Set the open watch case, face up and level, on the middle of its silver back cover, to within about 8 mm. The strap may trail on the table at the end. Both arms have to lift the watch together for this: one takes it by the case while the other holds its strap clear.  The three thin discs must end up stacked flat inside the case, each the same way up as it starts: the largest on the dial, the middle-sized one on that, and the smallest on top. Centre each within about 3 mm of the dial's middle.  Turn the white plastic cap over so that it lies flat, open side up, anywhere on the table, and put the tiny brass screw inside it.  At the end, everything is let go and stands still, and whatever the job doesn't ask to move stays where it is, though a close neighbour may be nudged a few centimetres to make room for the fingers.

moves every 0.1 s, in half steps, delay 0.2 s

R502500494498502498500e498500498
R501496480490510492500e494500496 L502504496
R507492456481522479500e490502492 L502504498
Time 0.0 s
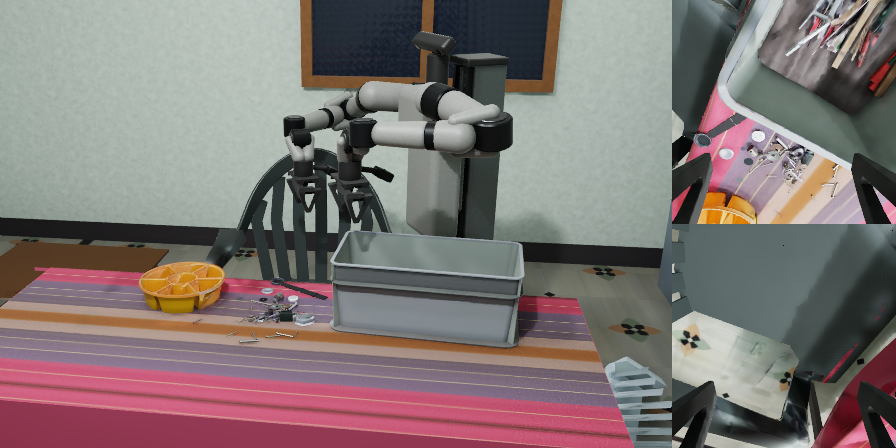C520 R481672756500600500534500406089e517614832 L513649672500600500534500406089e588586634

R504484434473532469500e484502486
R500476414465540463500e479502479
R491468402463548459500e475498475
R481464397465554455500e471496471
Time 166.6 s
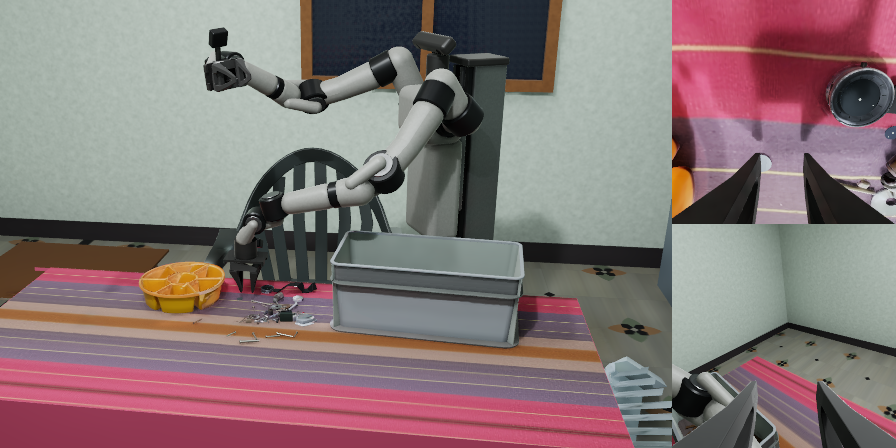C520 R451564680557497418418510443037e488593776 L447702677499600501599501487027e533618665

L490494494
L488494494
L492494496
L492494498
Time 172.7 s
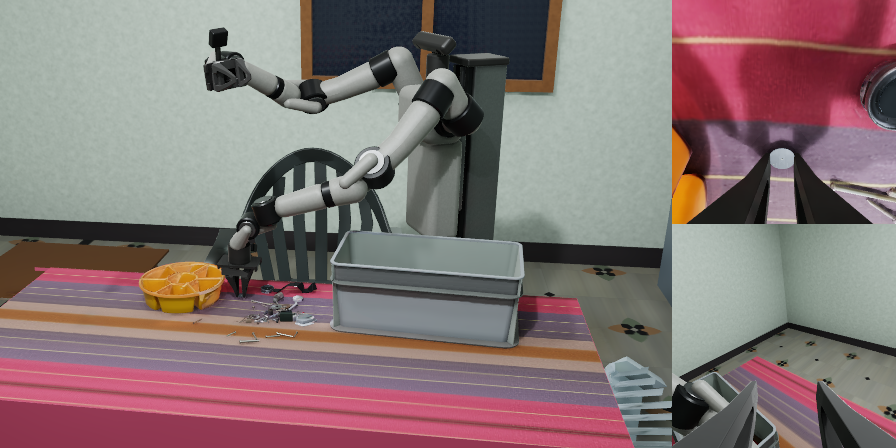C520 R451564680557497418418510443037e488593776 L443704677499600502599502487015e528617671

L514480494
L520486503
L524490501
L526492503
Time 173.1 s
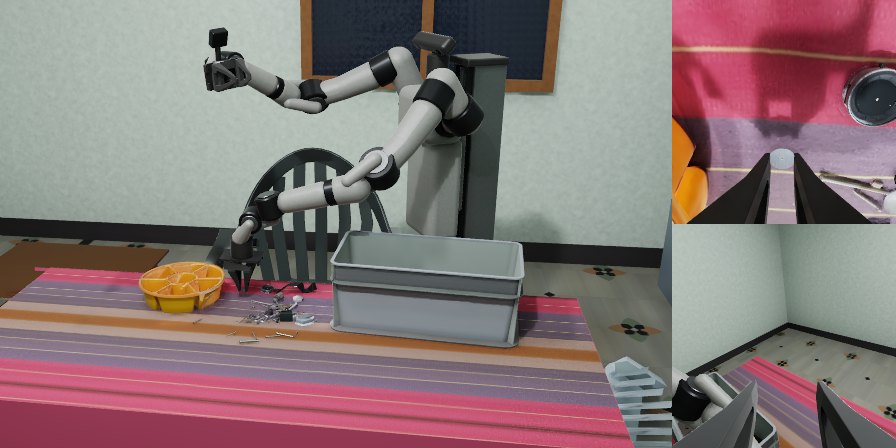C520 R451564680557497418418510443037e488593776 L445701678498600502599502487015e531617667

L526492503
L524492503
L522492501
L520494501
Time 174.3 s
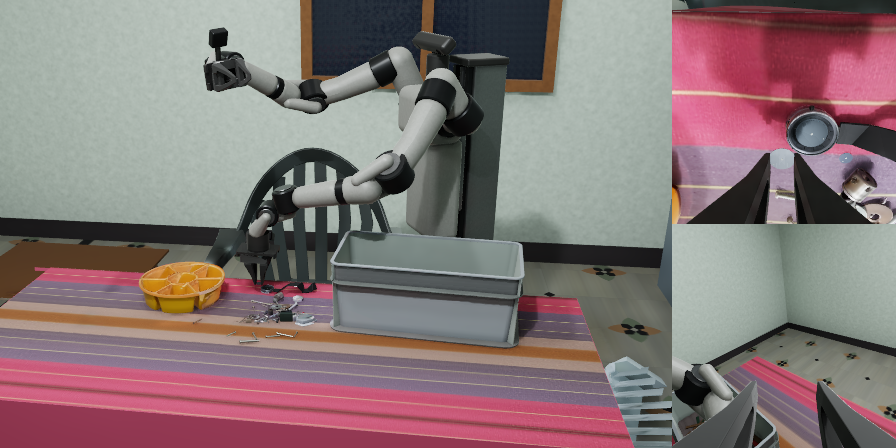C520 R451564680557497418418510443037e488593776 L455699684498600501599502487015e538617659

L510496498
L510496498
L510496498
L510496498
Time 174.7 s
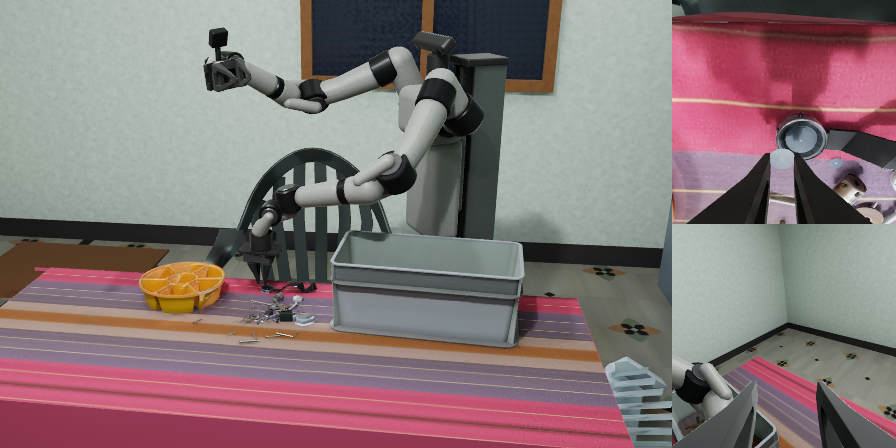C520 R451564680557497418418510443037e488593776 L456700685498600501599502487015e539617658

L506496498
L506496496
L508496496
L510496498
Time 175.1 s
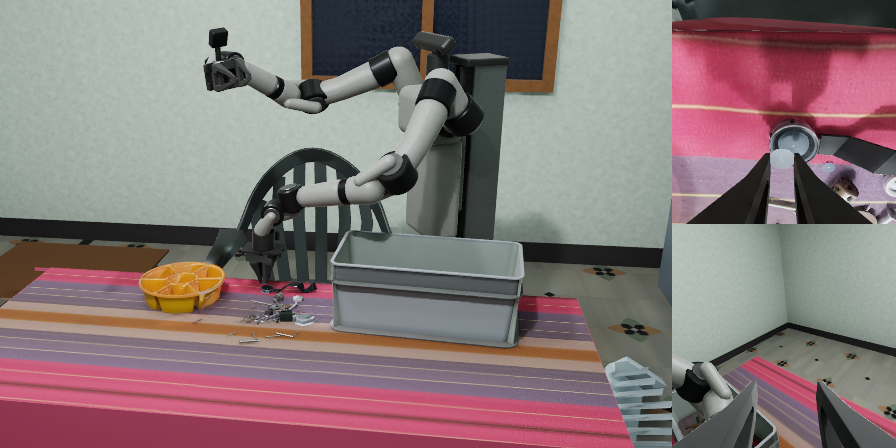C520 R451564680557497418418510443037e488593776 L458700686498600501599502487015e540617658

L508496498
L508496498
L508496498
L504496496
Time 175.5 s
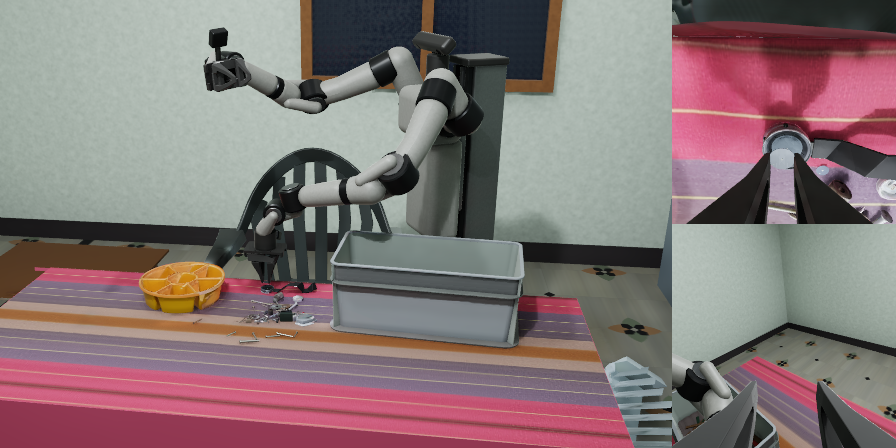C520 R451564680557497418418510443037e488593776 L459700686499600501599502487015e540617657

L502496494
L500494494
L500494494
L500496494
L500496494
L500498496
L500498498
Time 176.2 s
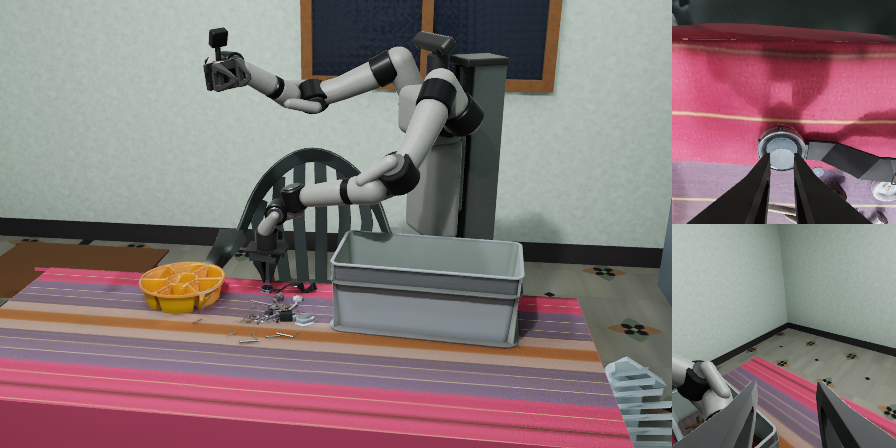C520 R451564680557497418418510443037e488593776 L460700687499600501599501487015e541616657

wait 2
L500502498
L498504496
L494504494
L492504496
L492506492
L492502496
L490500498
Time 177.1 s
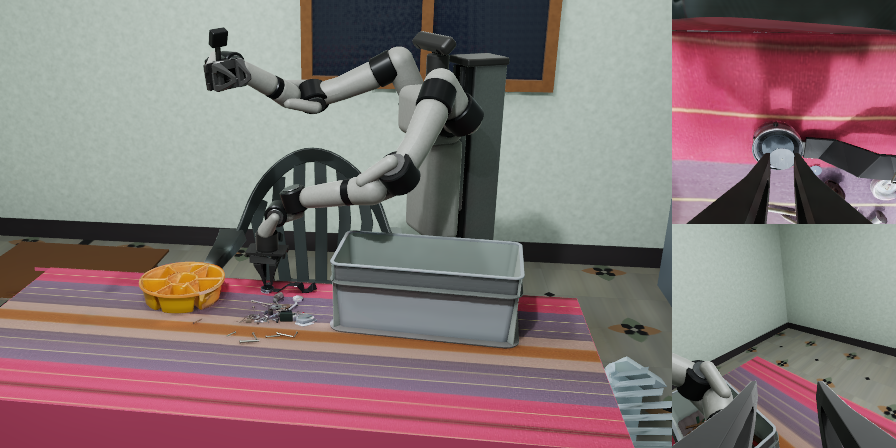C520 R451564680557497418418510443037e488593776 L460701685500600500599500487015e541616657

L490502502
L492502500
L494500500
L494498500
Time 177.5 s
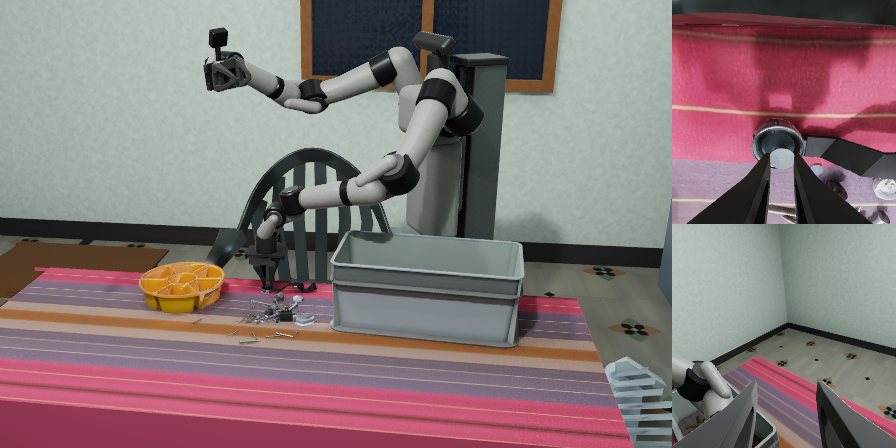C520 R451564680557497418418510443037e488593776 L460701685500600500599500487015e540617657

L494498500
L494500500
L496500500
hold
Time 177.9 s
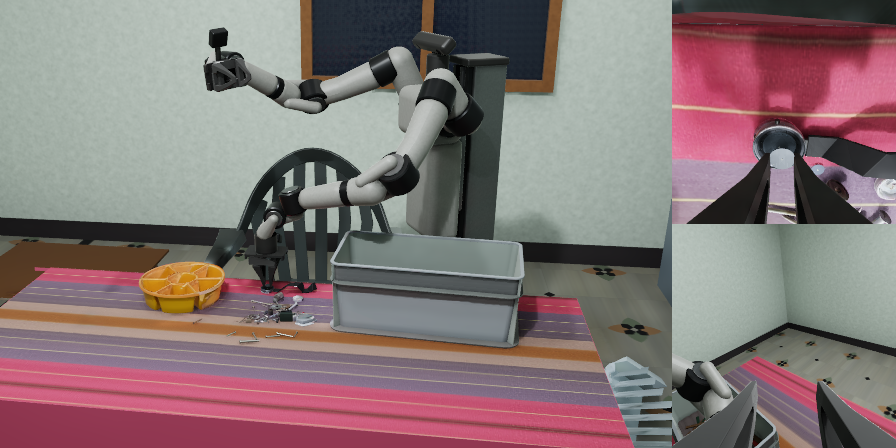C520 R451564680557497418418510443037e488593776 L460701684500600500599500487015e540617657

hold
L500504502
L500506502
L500506502
hold
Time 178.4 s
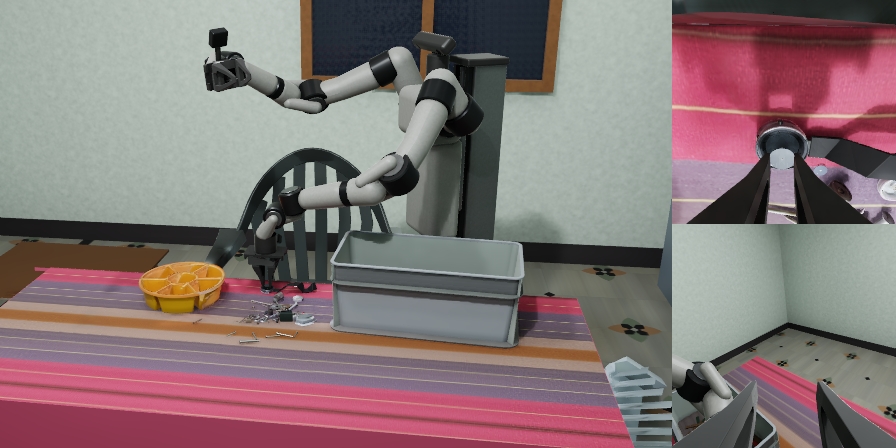C520 R451564680557497418418510443037e488593776 L460702685500600500599500487015e540617658

hold
hold
hold
L500500500500500500514
L500500500500500500509
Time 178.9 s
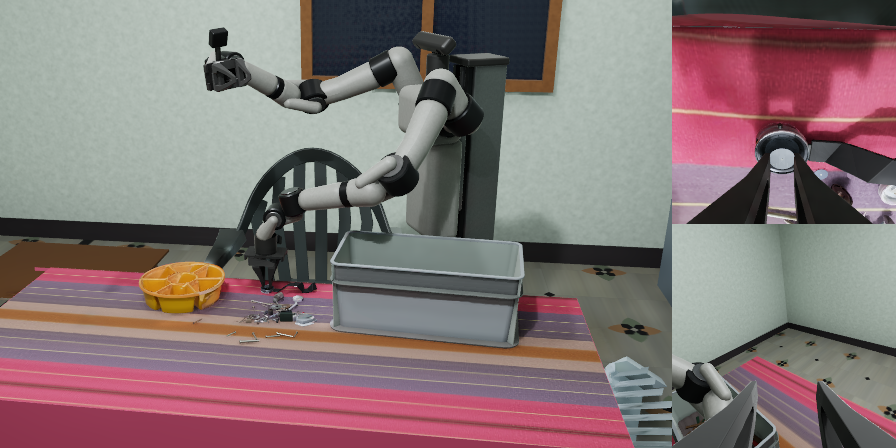C520 R451564680557497418418510443037e488593776 L460702685500600500599500487015e540617658

hold
hold
hold
hold
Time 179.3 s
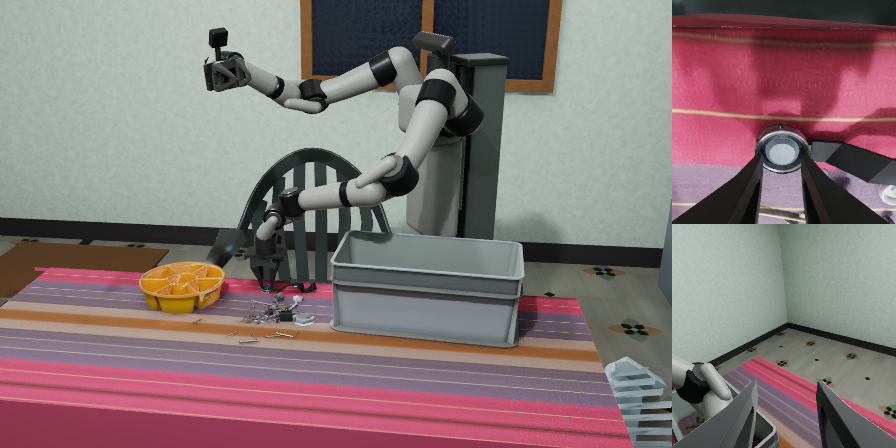C520 R451564680557497418418510443037e488593776 L460702685500600500599500487024e540617658

L502488500500498500500
L502476498500494500500
L504474498500492500500
L508484494500480498500
L512494486500466498500
L516500490500462496494
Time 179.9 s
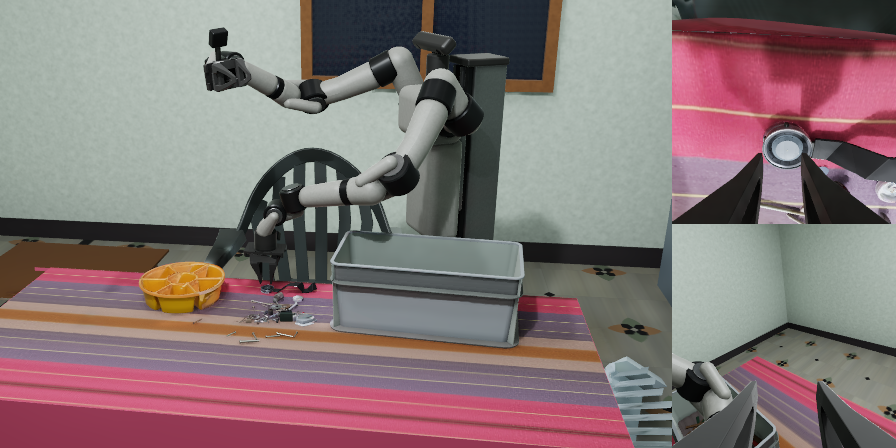C520 R451564680557497418418510443037e488593776 L459699685498600501600502492024e540617657

L516500494502462498494
L516502498502462498500
L514500500504466498500
L506500500502478498500
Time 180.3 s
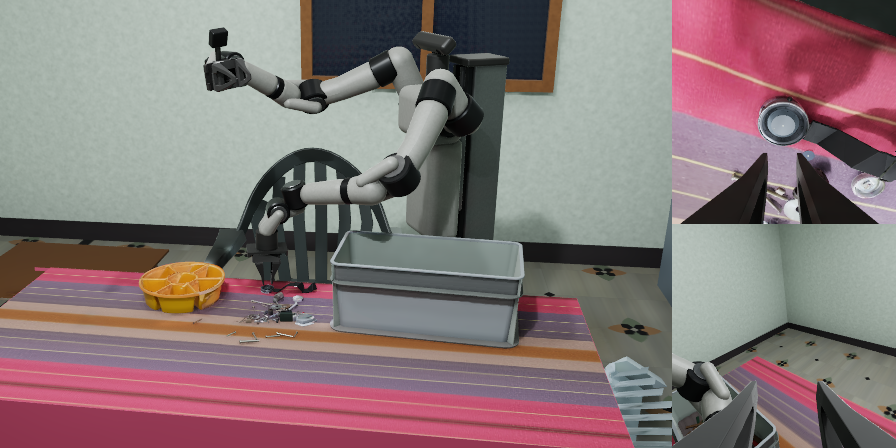C520 R451564680557497418418510443037e488593776 L461698682499600498598502519018e541618657

L506498502502480500500
L508500502502474500500
L508500502504474498500
L508500504504476498500
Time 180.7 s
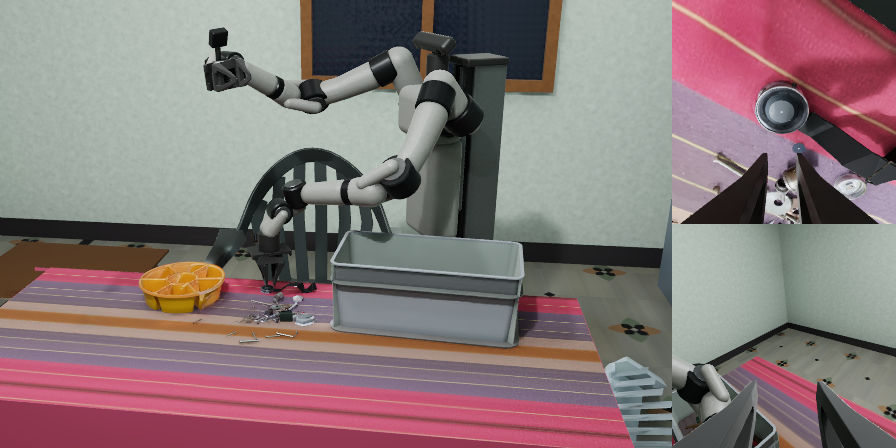C520 R451564680557497418418510443037e488593776 L462699679499600498593502538018e541619657

L506498504502476500500
L508500502502476500500
L508500506504476500500
L508500504504474500500
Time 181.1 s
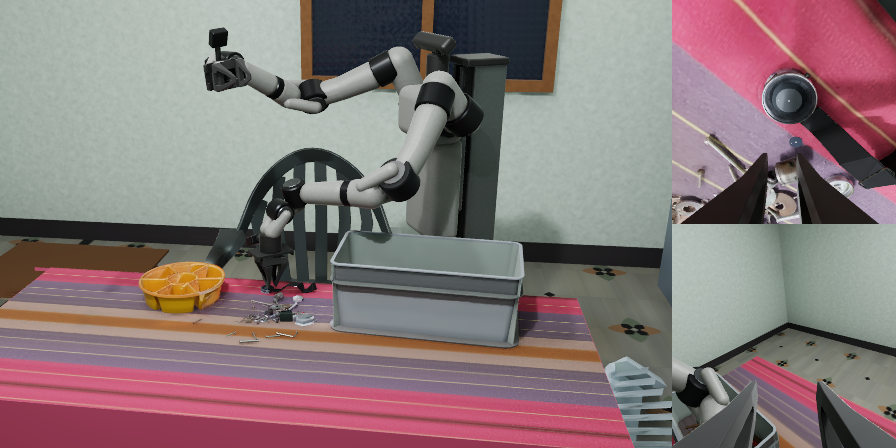C520 R451564680557497418418510443037e488593776 L463699678499600498584502554018e541621658

L508500504502474498500
L508500506502478498500
L504500506504482500500
L506502502504484500500
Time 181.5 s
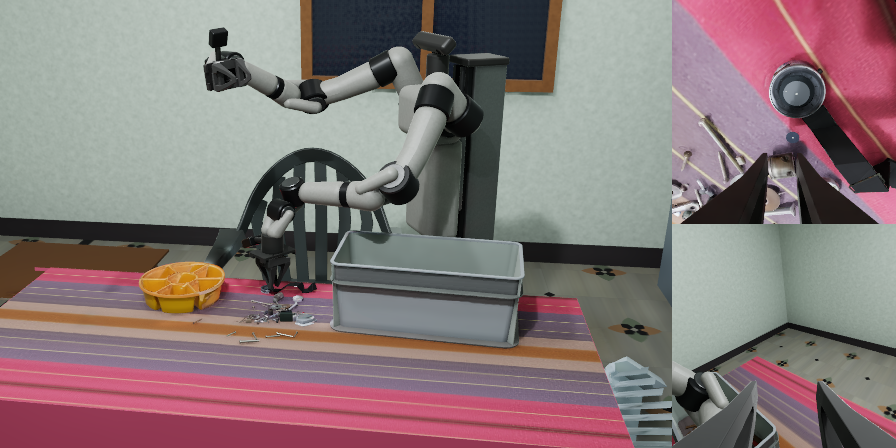C520 R451564680557497418418510443037e488593776 L464698677499600498574502568018e541623660

L508502502502488498500
L506502508502494498500
L502498508
L502500504
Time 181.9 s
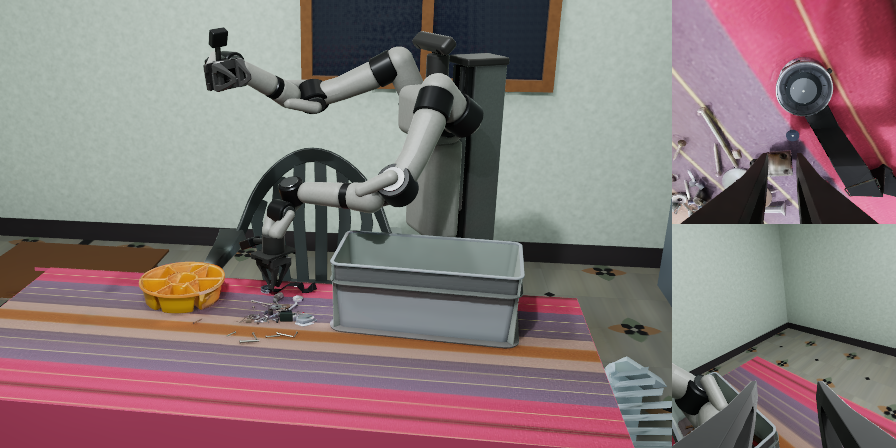C520 R451564680557497418418510443037e488593776 L465699677499600498567502574018e541625661

L504500504
L504500504
L504500502
hold
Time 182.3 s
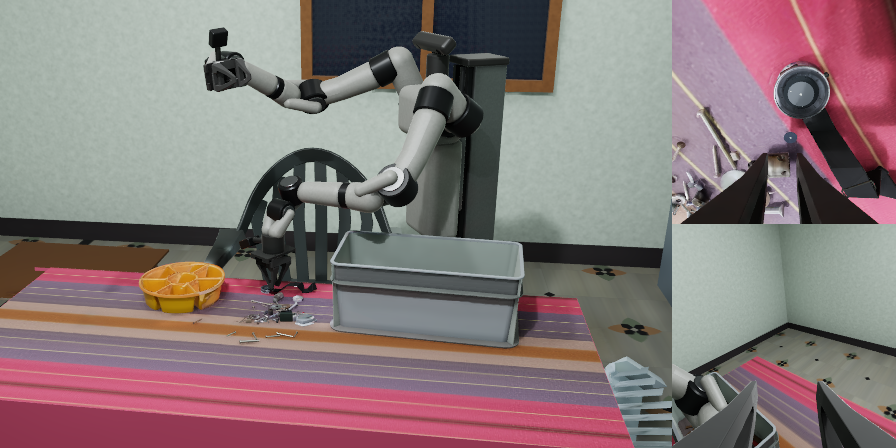C520 R451564680557497418418510443037e488593776 L465699677499600499566501575018e540625661

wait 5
L500504500
L500508498
L500510496
L500510496
L500510496
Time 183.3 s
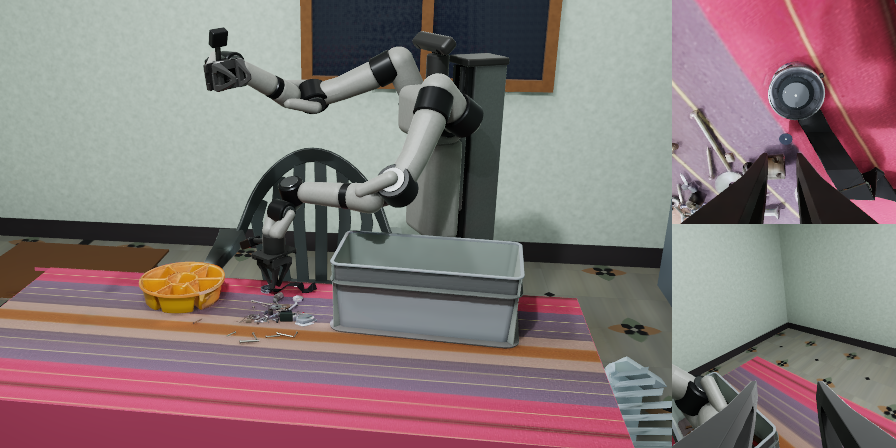C520 R451564680557497418418510443037e488593776 L465699678500600500566500575018e541626661

L500510496
L500510494
L498510494
L498510494
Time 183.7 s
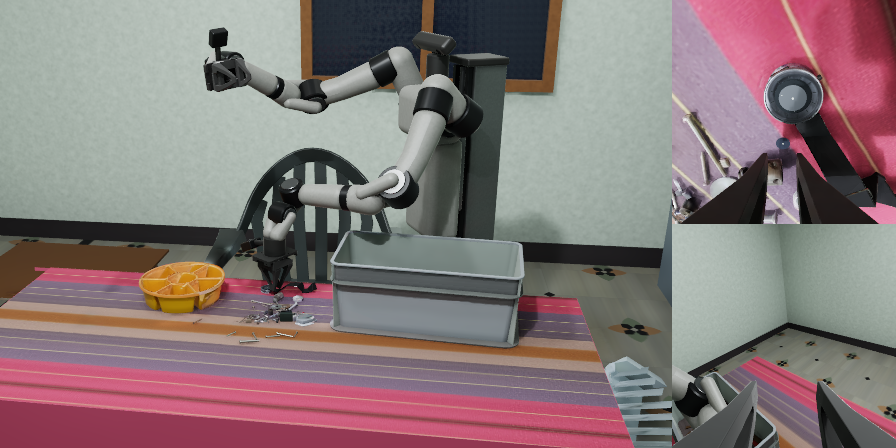C520 R451564680557497418418510443037e488593776 L465701678500600500566500575018e541627661

L498512496
L496510498
L496510496
L496508494
